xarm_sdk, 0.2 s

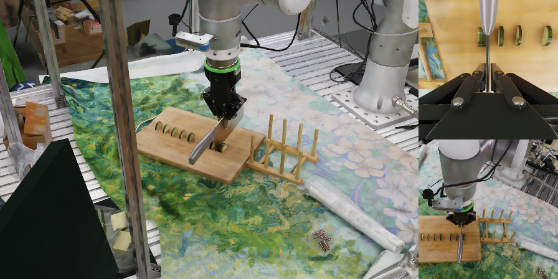R 563 -10 90, -8 -4 -100, 55 -84 -1, 5. Camera 1102 989 845, -36 -73 -58, -90 44 0
arm.set_servo_cartesian([562.5, -9.9, 89.9, -179.6, 5.3, 33.1])
arm.set_gripper_position(43)

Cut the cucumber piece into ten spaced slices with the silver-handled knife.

arm.set_servo_cartesian([565.5, -15.8, 99.3, -179.7, 5.1, 33.2])
arm.set_gripper_position(0)
